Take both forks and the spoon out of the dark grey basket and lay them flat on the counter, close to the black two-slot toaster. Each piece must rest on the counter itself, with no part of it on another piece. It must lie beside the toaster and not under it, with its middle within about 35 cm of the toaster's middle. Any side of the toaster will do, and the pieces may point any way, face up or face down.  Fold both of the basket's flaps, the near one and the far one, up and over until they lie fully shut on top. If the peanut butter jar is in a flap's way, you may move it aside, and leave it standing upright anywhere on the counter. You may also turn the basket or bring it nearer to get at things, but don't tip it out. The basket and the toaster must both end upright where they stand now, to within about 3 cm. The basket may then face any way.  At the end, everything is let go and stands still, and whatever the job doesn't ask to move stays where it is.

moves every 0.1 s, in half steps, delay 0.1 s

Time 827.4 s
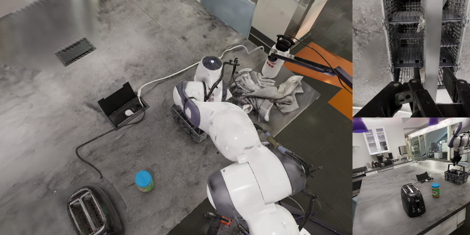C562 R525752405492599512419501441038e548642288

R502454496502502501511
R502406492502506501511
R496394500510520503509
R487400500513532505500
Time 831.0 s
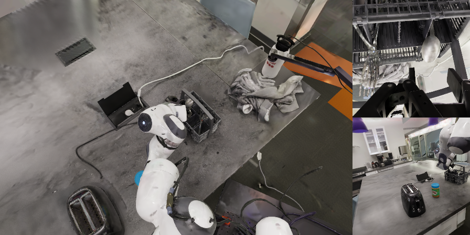C562 R514757406544567559432482571049e505669261

R493522510
R490516510
R487510511
R485506510
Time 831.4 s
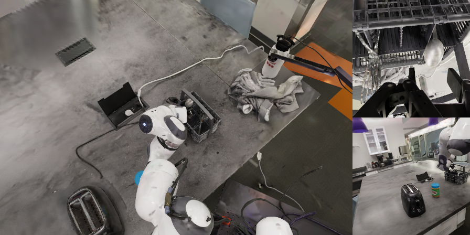C562 R515759406545567559433482572049e504670262

R485504510
R486504509
R489504508
R493504505
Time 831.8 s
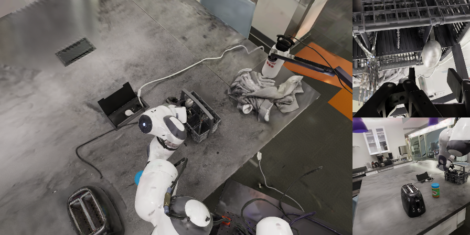C562 R514759407544567560433480572049e504671262

R496502503
hold
hold
hold
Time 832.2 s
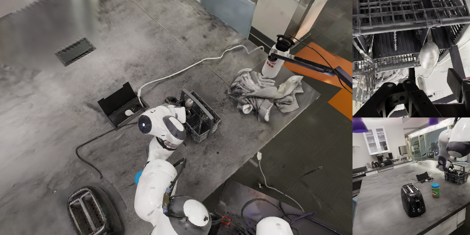C562 R513759407544567560433480571049e503672262

hold
R511514517499486506500
R519530533499472511500
R526532528497474510500
R531536523494480511500
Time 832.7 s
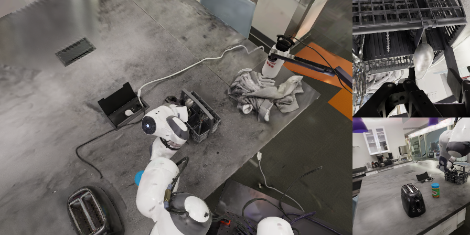C562 R514763412536566566427476564049e504673266

R521528516493484510500
R508526511493484510500
R501518503494488508500
R500514500493492505500
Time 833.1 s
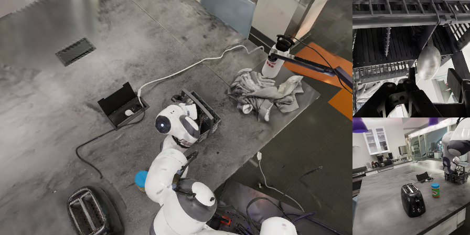C562 R518767417530567568424474560049e507673273

R498512499494494503500
R496512500495494502500
R497512501495496502500
R500512504496496500500
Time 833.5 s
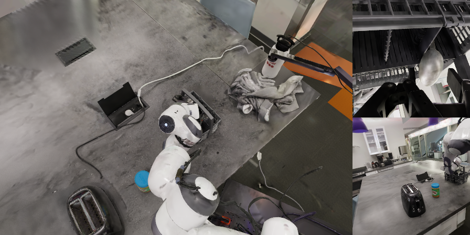C562 R519769418528568568424473559049e508673276

R502512505
R501512507
R500508504
R499506502
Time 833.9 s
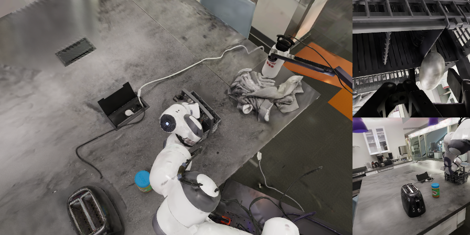C562 R519771419528569567424473559049e509673278

R498504499
R497504496
R497504496
R499504497
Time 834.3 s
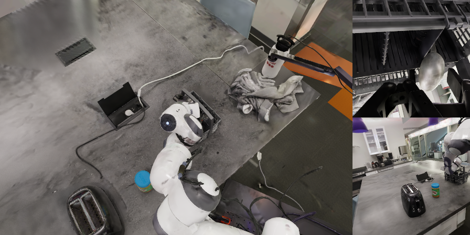C562 R519771419527569567423473559049e509673279

hold
hold
hold
hold
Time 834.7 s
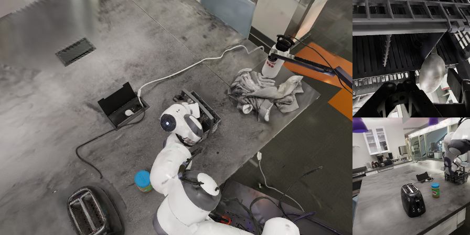C562 R519771419527569567423474558049e509674279

hold
hold
R498498499499500502460
R498498499499500502460
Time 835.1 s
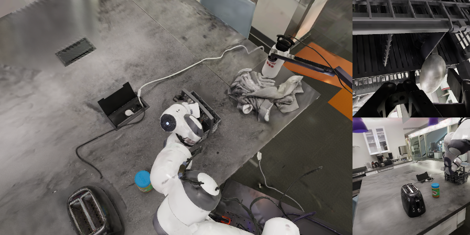C562 R519771419527569567422475558048e509674279

R498498499499502502460
R499498497499502502464
R499498497499502502464
R500498496499502502464
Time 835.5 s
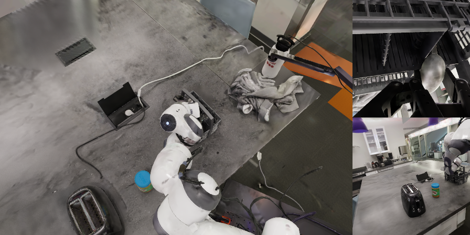C562 R519771420527569567422475558036e509674279

R502500496
R502500496
hold
hold
R497486494503502495490
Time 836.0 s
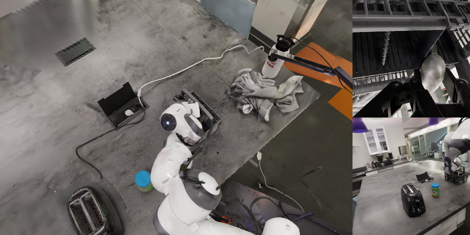C562 R519771420527569567423474558036e509673278

R491472491508502489490
R482458486515502481490
R479446484520502475490
R472440480527502467490
R468436479533502459490
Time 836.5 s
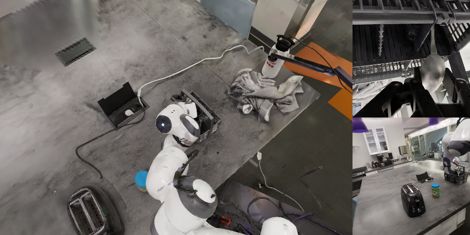C562 R516766418530566569421476557036e506675273

R466428482537502456490
R463420485540500455490
R470394493536500462490
R478370499531500471490
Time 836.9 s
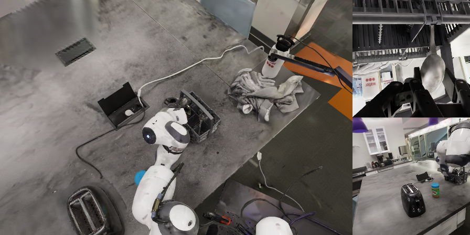C562 R511760413541552575419484556036e498685260

R488348505524500481490
R493336505517498489490
R495374502511498492490
R492422494506498494490
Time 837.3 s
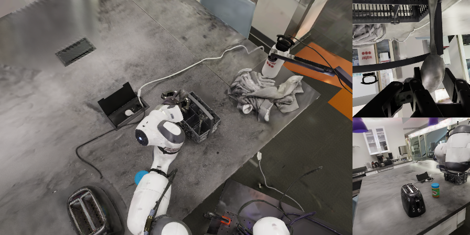C562 R511741415545540580418484554036e497688253

R488460489
R483476489
R482478488501496494490
R481478490501496494490
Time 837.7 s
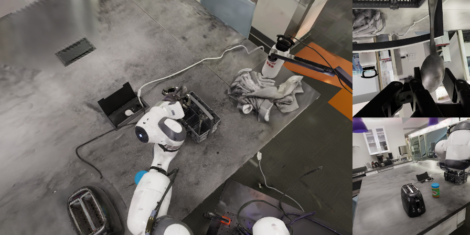C562 R511737415545539580418485554036e497685252

R482478491
R489482494
R496488498
R503496504
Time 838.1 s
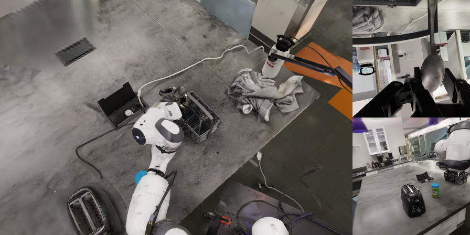C562 R509734413545538581417486553036e497685250

R504500505
R502502505
R500502504
R499500506
